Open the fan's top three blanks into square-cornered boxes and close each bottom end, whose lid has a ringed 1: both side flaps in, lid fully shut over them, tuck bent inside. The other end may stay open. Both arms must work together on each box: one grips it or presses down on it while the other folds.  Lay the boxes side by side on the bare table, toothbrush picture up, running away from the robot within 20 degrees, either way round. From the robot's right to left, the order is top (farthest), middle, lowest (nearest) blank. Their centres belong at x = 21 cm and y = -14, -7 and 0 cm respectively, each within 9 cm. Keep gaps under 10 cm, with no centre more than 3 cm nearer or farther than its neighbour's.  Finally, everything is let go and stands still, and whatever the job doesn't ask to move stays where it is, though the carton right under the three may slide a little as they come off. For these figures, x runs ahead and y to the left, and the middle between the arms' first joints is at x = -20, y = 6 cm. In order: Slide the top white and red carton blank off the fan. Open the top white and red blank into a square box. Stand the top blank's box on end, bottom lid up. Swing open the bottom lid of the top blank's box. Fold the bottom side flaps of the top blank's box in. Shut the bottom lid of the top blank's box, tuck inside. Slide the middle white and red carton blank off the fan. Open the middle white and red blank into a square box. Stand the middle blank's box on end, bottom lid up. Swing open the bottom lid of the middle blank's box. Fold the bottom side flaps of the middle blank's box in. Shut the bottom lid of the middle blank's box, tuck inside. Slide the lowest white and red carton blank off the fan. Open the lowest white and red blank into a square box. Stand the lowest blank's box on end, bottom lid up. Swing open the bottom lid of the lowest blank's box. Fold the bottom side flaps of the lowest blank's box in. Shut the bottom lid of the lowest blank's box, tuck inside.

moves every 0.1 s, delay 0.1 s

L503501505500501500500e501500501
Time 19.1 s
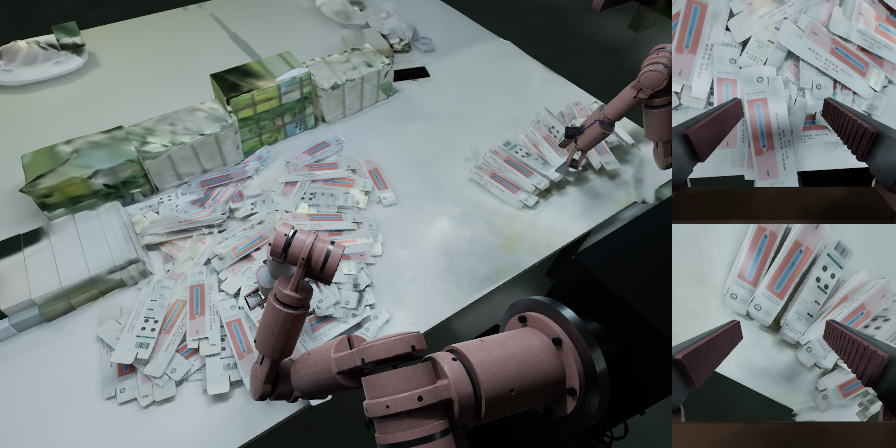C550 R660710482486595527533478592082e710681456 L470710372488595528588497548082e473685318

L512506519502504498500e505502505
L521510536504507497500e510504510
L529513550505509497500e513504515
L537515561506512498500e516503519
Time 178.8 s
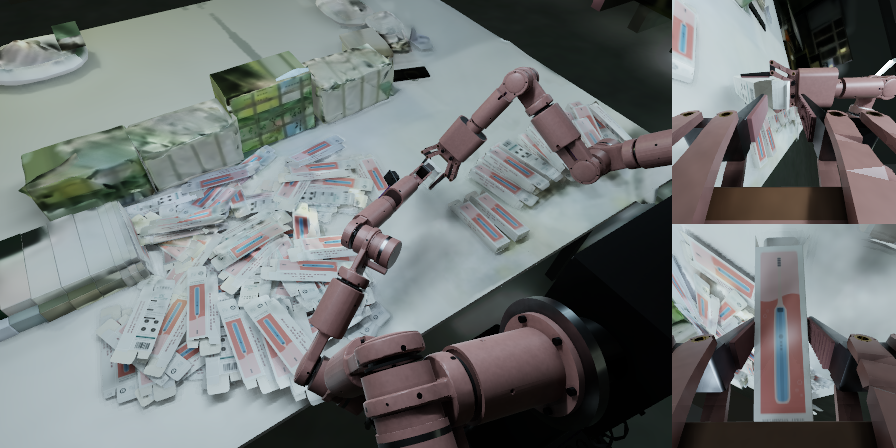C550 R562712465452588497568535435050e647671434 L556684444555528579547412499035e491694326

L499499499495497505511
L499498498495497505507
L500497498495498505500
L500498499496498504500
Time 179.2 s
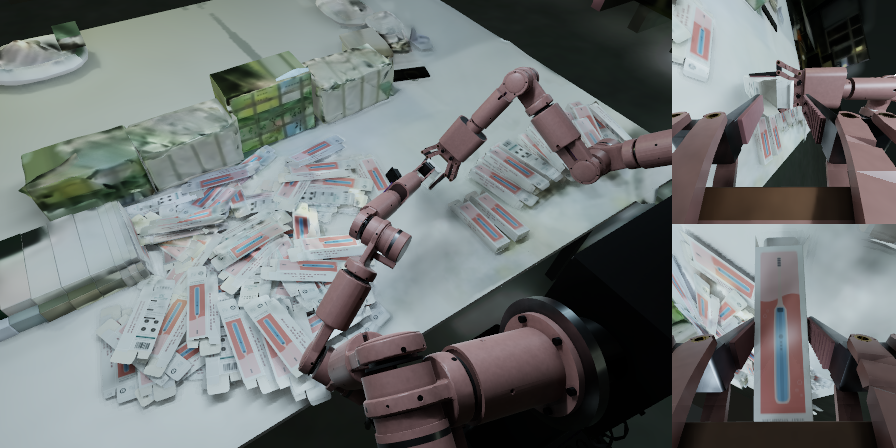C550 R562712465452588497568535435050e647671434 L555684443549539578553416509045e494691332

L500497500493496507509
L499499499488494511509
L500497500488494512514
L500498500488494512510
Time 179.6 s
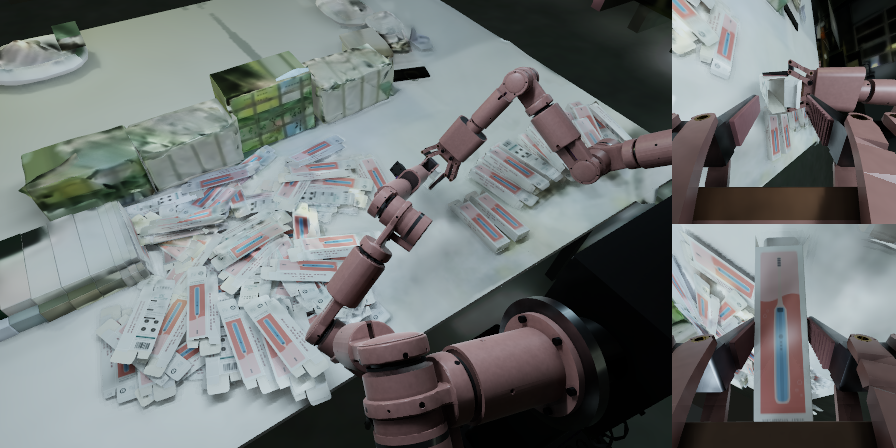C550 R562712465452588497568535435050e647671434 L555684442536557574562427527056e496683342

L502496501502510523506
L501496501514528534500
L498499501515531536500
L497500501515531536500
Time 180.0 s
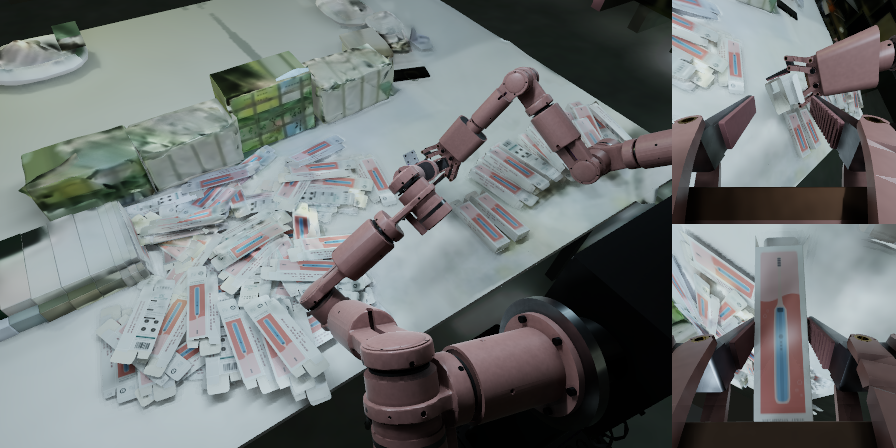C550 R562712465452588497568535435050e647671434 L556683442531563572592460495061e492672351

L499499501516531536500
L497500501516531536500e483483501
L499500500515531536500e489486501
L499500500515531535500
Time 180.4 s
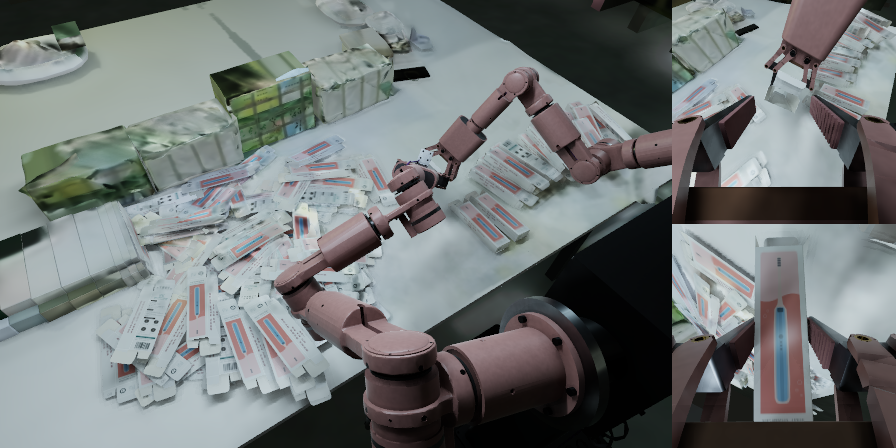C550 R562712465452588497568535435050e647671434 L556683442531563572583520447061e483663352

L499499500508517519500
L498499501502502504500e502502500
Le504506500
hold
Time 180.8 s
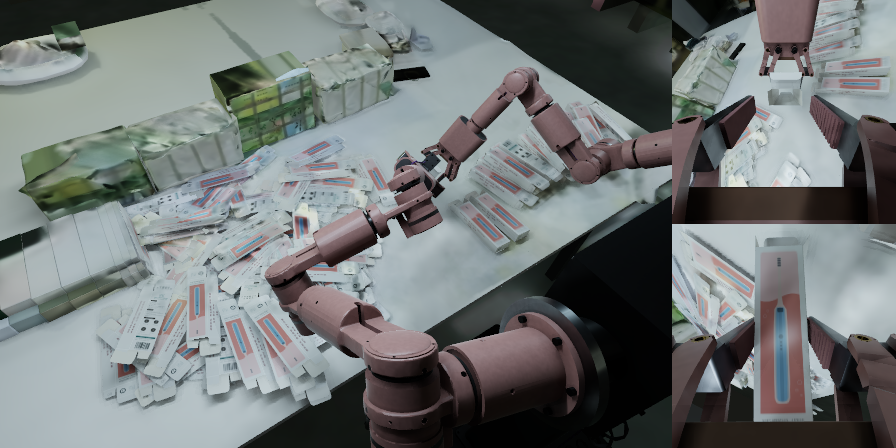C550 R562712465452588497568535435050e647671434 L555684442530563572569538438061e480659352

hold
hold
L502504503499500501500
L503510506498499502500
L503510508498498503500e522513506
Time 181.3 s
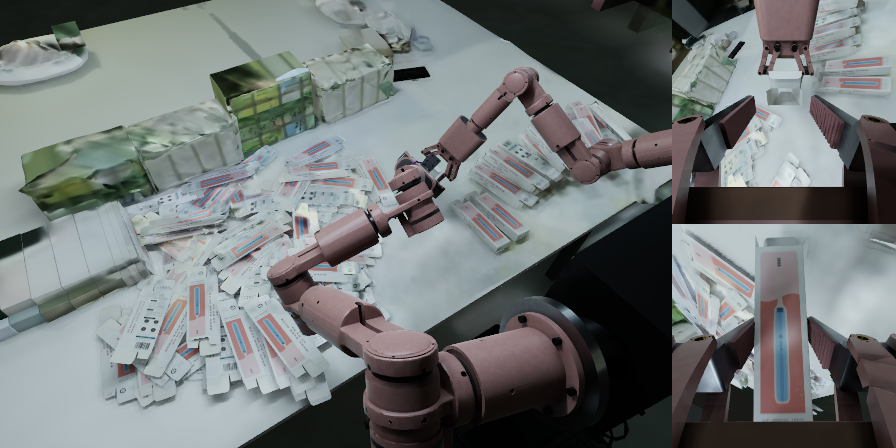C550 R562712465452588497568535435050e647671434 L555686444528565571569538438061e484661353

L504510507497499503500e526516506
L507511506497499502500
L504508505
L503507506497498503500
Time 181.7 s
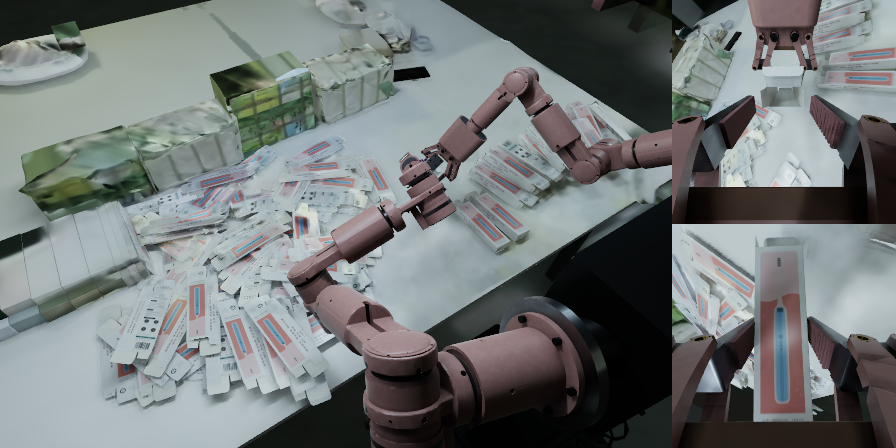C550 R562712465452588497568535435050e647671434 L557690447525567570569538438061e491664356

L502510508494497505500e529500511
L502504506497498503500e525507506
L502498500499499500483
L498498497499500500483
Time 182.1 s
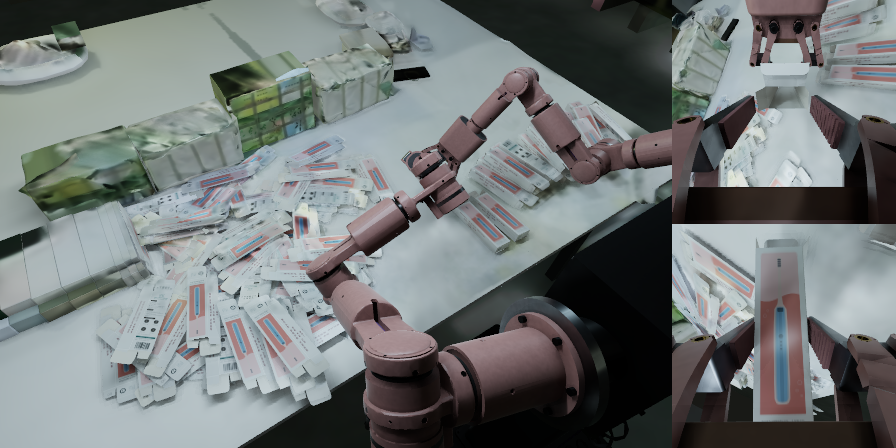C550 R562712465452588497568535435050e647671434 L557692448519572566569538438051e498664358

L499498497500500500472
L499498498500500500482e507509498
L500499499498499502475e514504502
L501500499496498503484
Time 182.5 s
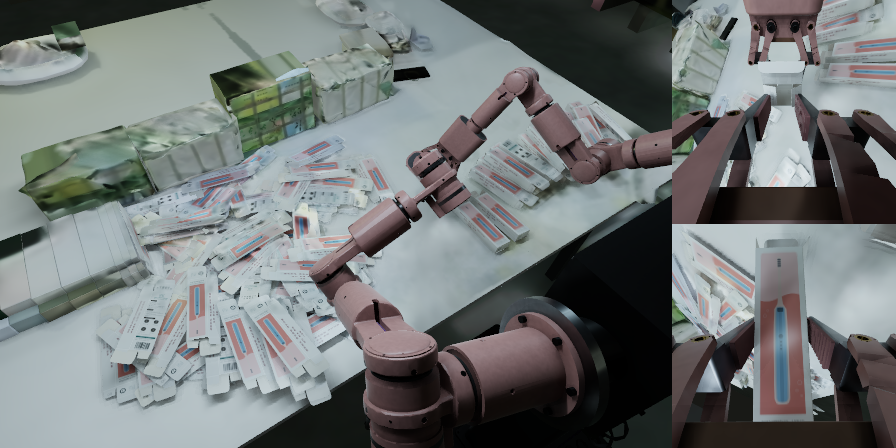C550 R562712465452588497568535435050e647671434 L557692447518573565569538438022e500664359

L501501501495497504489
L500504503494497505500
L501505505497499503500
L502505505e510505499
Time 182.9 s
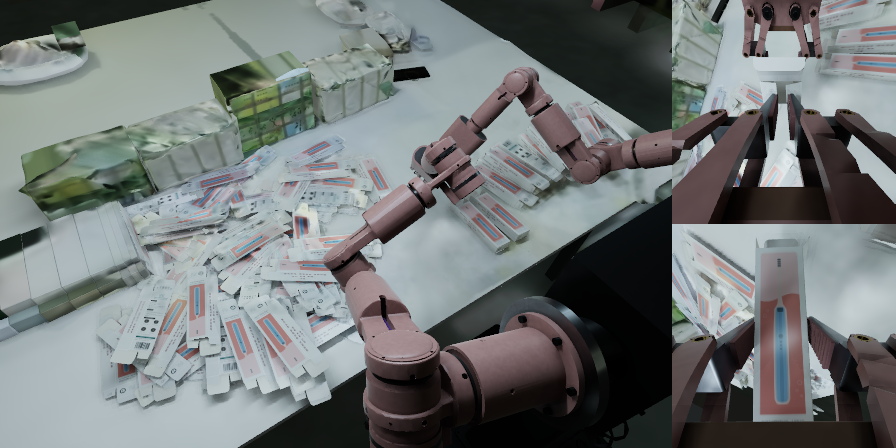C550 R562712465452588497568535435050e647671434 L557693448512579561569538438011e506661362

L501504503e510508498
L501503501
L500496497
L499491493
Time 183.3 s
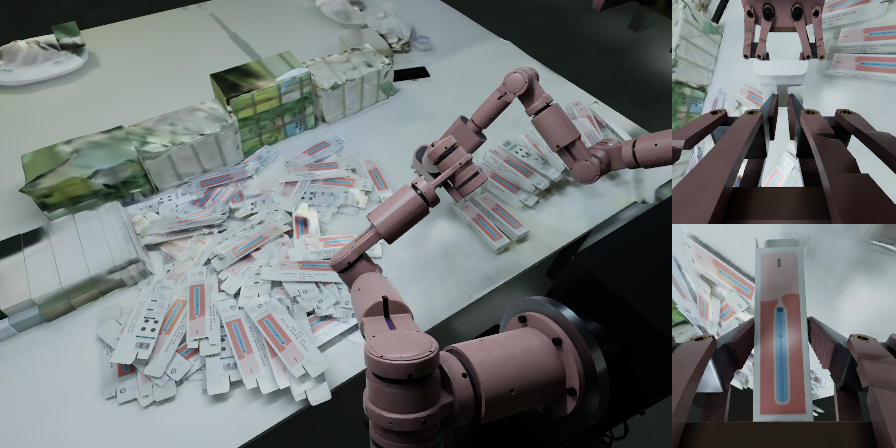C550 R562712465452588497568535435050e647671434 L557693449511579561568538438011e508662361

L499490492501500499500
L499489493
L498490493
L500489494500500501500
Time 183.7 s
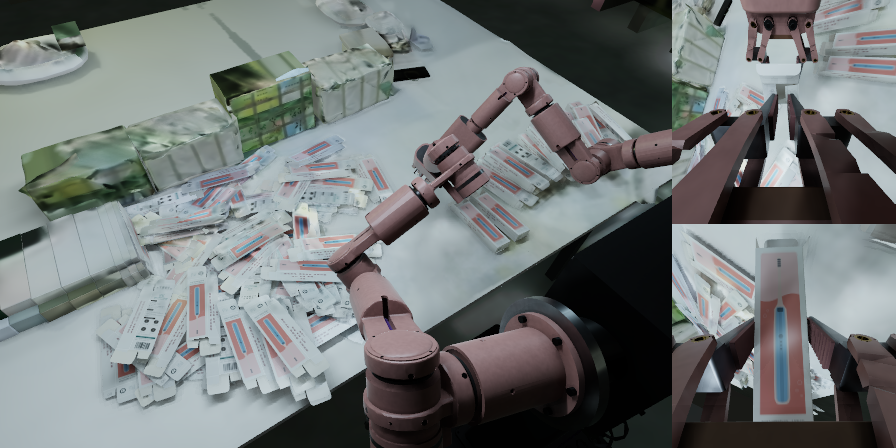C550 R562712465452588497568535435050e647671434 L557689445512578561569538438011e508661362

L502488495499499502500e510494504
L502488495498499502500e512492505
L503487495498500501500
L502489496498499501500
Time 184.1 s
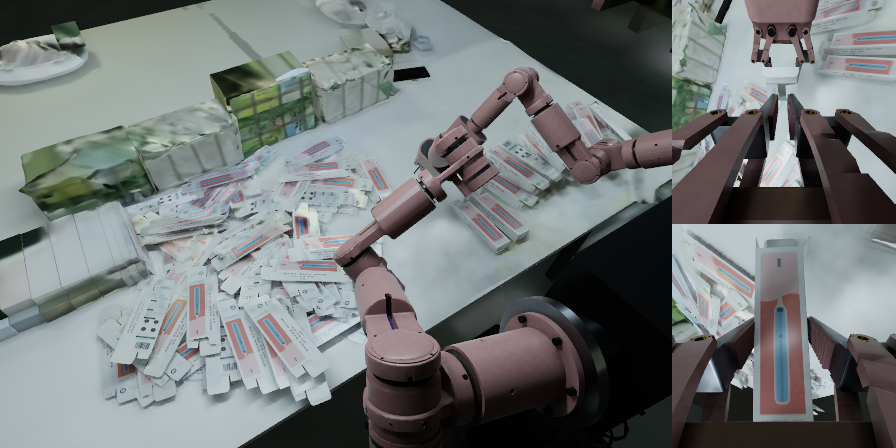C550 R562712465452588497568535435050e647671434 L557684443509580560569538438011e511658364

L505491501498499501500
L509492505499499502500
L510491506499499502500
L510492506498499502500
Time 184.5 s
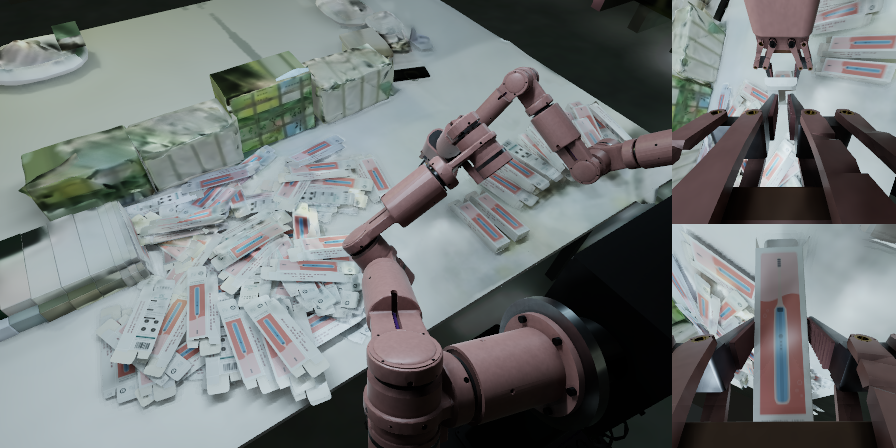C550 R562712465452588497568535435050e647671434 L560680444506582557569538438011e516652366

L511492506498499502500e520486504
L510491506498499502500e520486503
L507495504
L506499506
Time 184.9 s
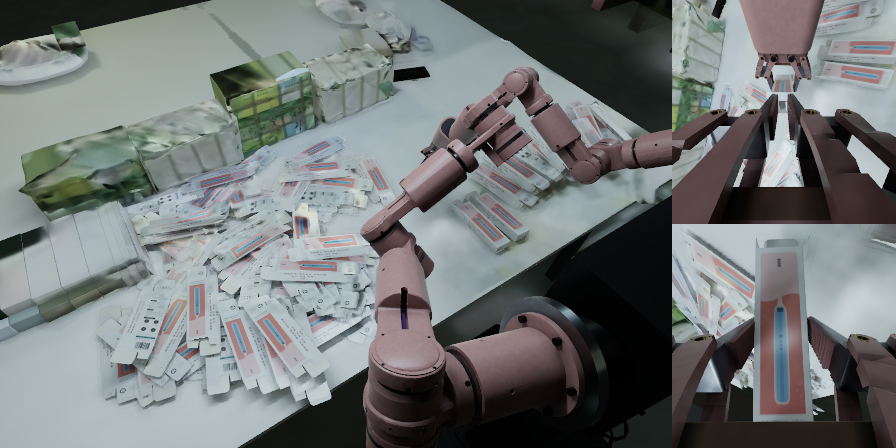C550 R562712465452588497568535435050e647671434 L564677446503583555569538438011e522646367

L507503509
L507504510499500501500
L507504510
L507502509
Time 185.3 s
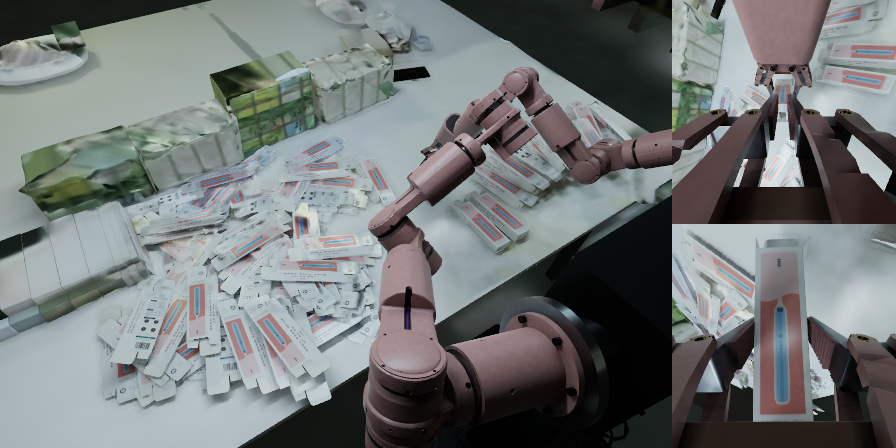C550 R562712465452588497568535435050e647671434 L567679451502584555569538438011e526644368

L504505508
L502509508
L502511508
L502511508
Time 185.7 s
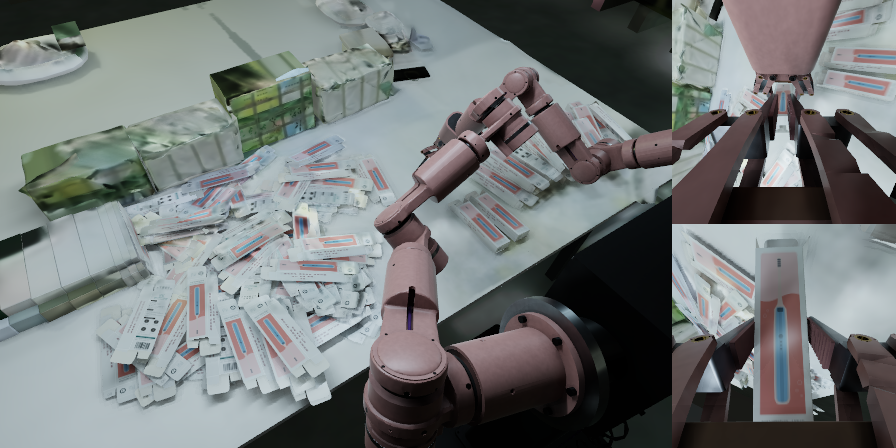C550 R562712465452588497568535435050e647671434 L569682455503584555569538438011e527643368

L501506505
L498506501
L495509499
L494504494
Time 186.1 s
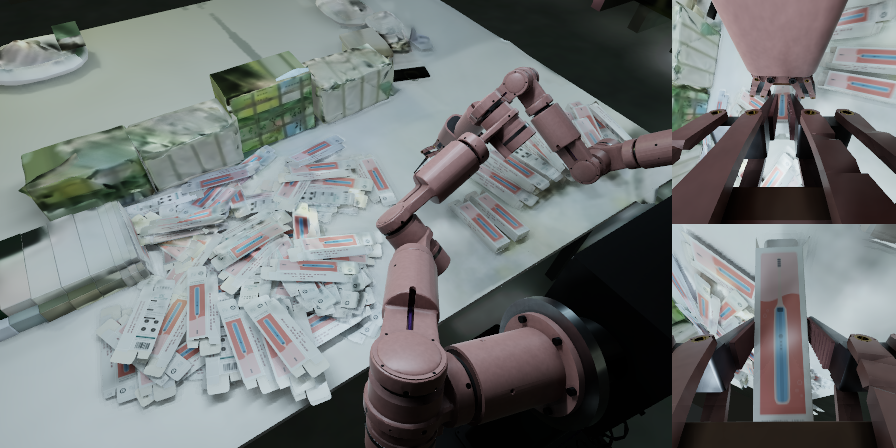C550 R562712465452588497568535435050e647671434 L568685455503584555569538438011e527644368

L493497491
L494495490
L496497493
L495500494501500499500
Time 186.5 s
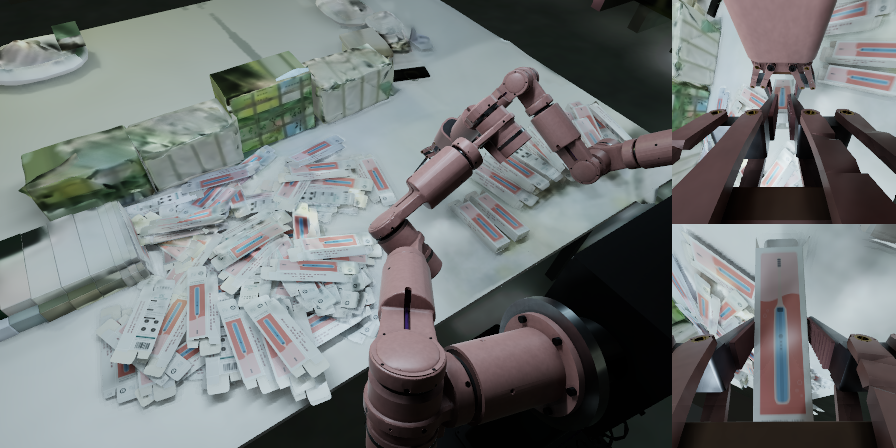C550 R562712465452588497568535435050e647671434 L566683452503584555569538438011e524647367

L492501491502501498500
L494502494
L494504496504502496500
L492505494507504494500
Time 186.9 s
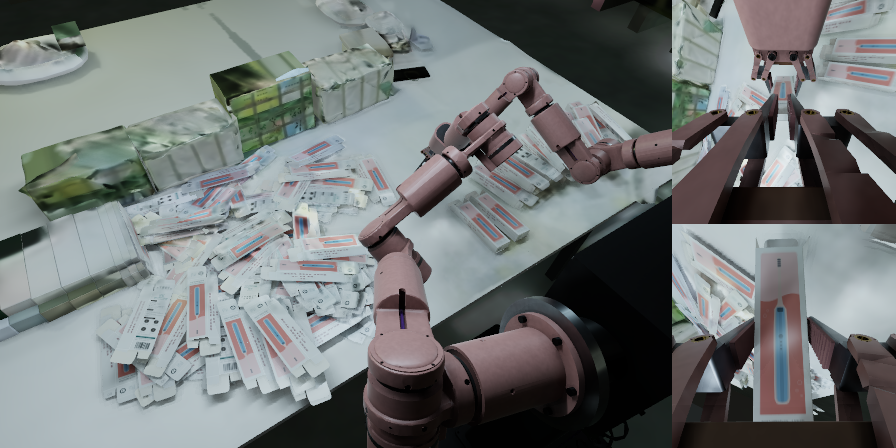C550 R562712465452588497568535435050e647671434 L564683450508581559569538438011e518654365

L491511495507504493500
L492513498508505492500
L494513500508505492500
L495512501507504493500
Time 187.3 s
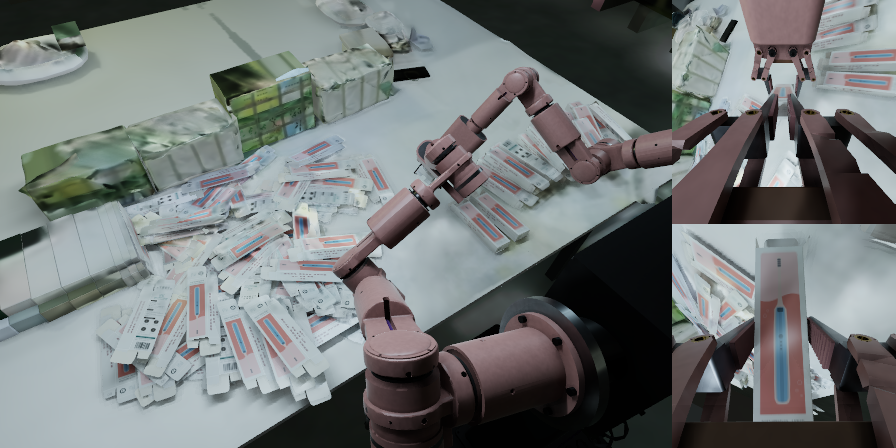C550 R562712465452588497568535435050e647671434 L561687449521571567569538438011e508667359

L497511502504502497500
L500510504
L501507504
L501505503
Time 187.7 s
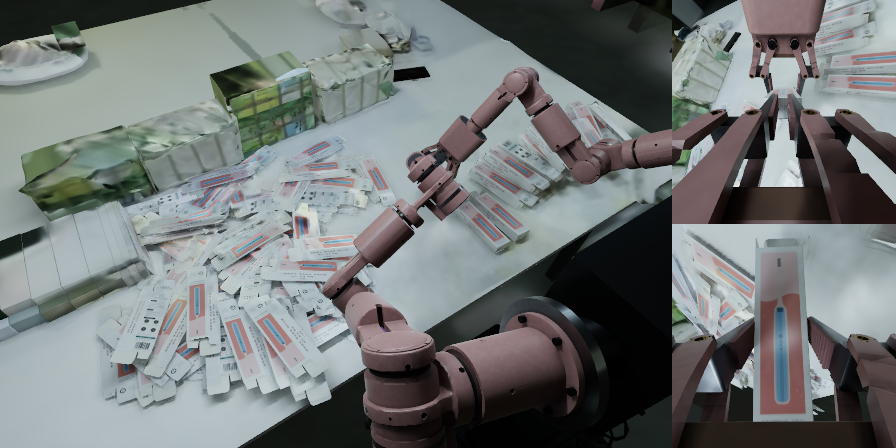C550 R562712465452588498567535435050e647671434 L560691451524567570569539438011e504673355

L499498498499499500514
L498492493498499501514
L498489492498499502510
L499489492
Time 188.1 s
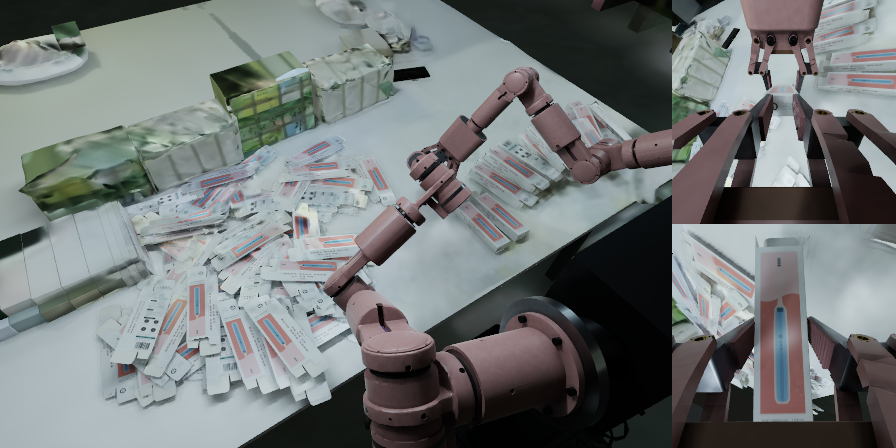C550 R562712465452587497568535435050e647671434 L559689448522570568569538438024e505671356

L500493496
L499493496499500501527
L499490493499499501527
L500488493500499500517
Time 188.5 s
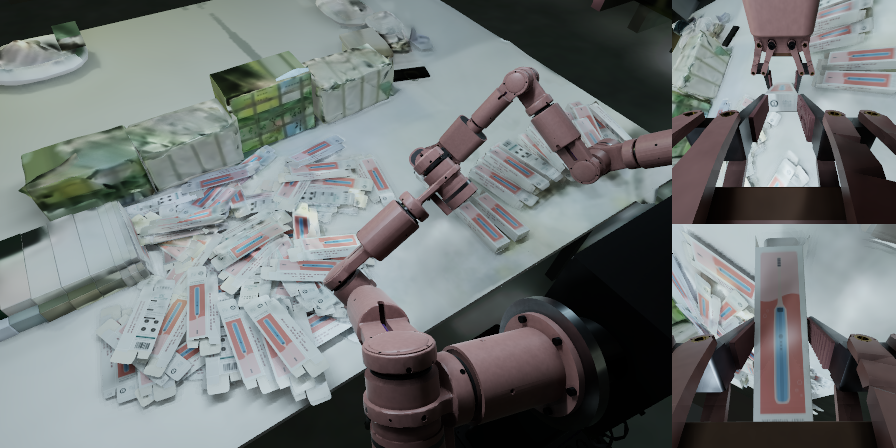C550 R562712465452587497568535435050e647671434 L559685445521571567569538438049e505668358

L500488492499500501500
L499488492
L500488493499500501500
L500492495
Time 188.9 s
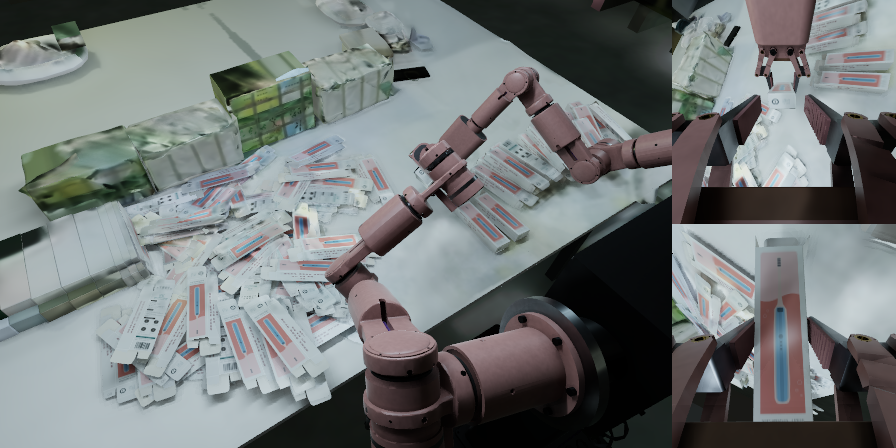C550 R562712465452587497568535435050e647671434 L559681442520572566568538438050e506666359

L500495499
hold
hold
hold
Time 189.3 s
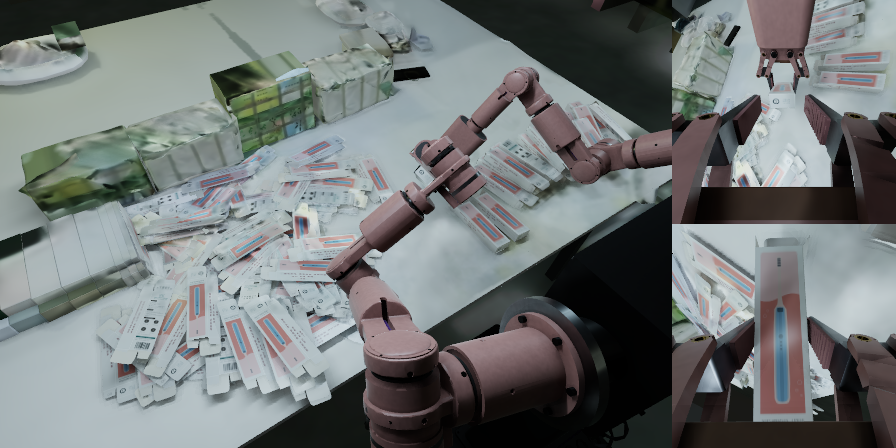C550 R562712465452587497567535435050e647671434 L559679442520572566568538438050e506665360

hold
R501502499501500499490e500499500
R504505496505496497490e501501499
R508509493510491494490e503504499
R511512490514488492490e505506498
R514515486517484490490e507509497
